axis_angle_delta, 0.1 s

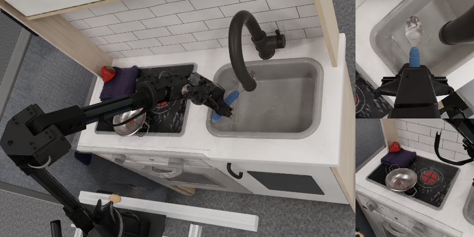R 300 -173 92, 16 -11 -98, -59 -80 -1, 23. Camera 11 -500 764, 31 52 -80, 21 -86 -47

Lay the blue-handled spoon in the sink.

position: 0.3 -2.0 -1.6; rotation: -0.17 -0.12 -0.98 5.3; gripper: 0.0
